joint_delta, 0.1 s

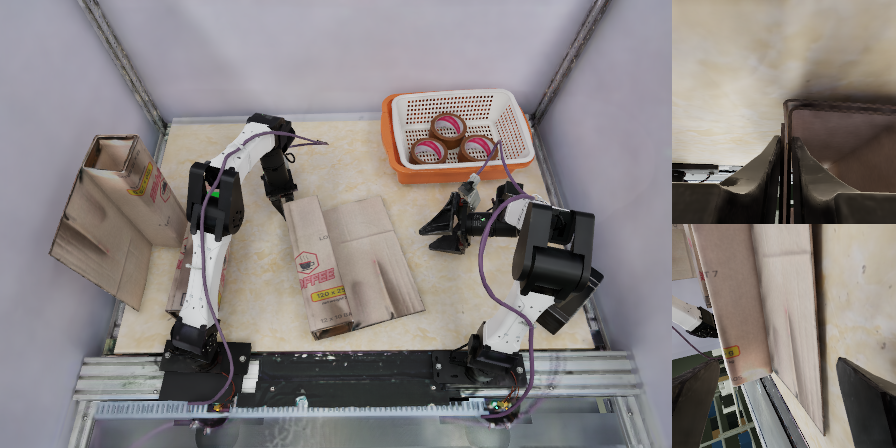R joints -12 103 54 -36 -67 -3, 290 -207 77, 21 90 -39, 3 -40 -91, 86. L joints -15 141 123 -86 11 -31, 366 155 37, -28 -12 -95, 29 -96 3, 7. Camera -176 -26 961, 49 5 -87, 5 -100 -3

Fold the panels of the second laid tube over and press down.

R580464468571556561501 L508478468519522526493
